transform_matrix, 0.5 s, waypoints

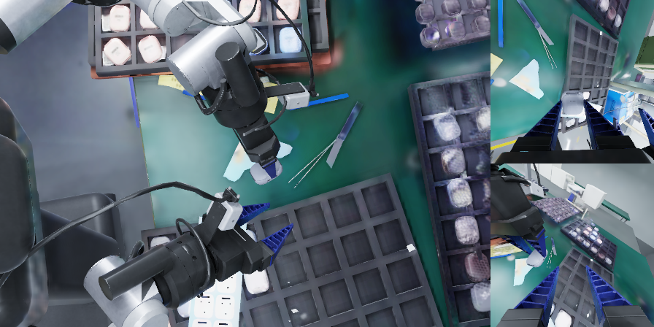R 428 -56 251, 83 37 -41, 52 -77 37, 54. L 435 44 190, 26 -44 -86, 22 -84 50, 44. Camera 354 -167 1232, 4 21 -98, 98 -19 0
right matrix: 0.179 0.521 0.834 0.428 0.522 -0.769 0.368 -0.056 0.834 0.370 -0.410 0.251; gripper: 0.054
left matrix: 0.938 0.225 0.264 0.435 0.324 -0.837 -0.440 0.044 0.122 0.499 -0.858 0.190; gripper: 0.044

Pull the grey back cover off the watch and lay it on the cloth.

right matrix: -0.116 0.615 0.780 0.438 0.679 -0.524 0.514 -0.010 0.725 0.589 -0.357 0.259
left matrix: 0.777 0.525 0.348 0.473 0.624 -0.562 -0.544 0.042 -0.090 0.639 -0.764 0.236; gripper: 0.000
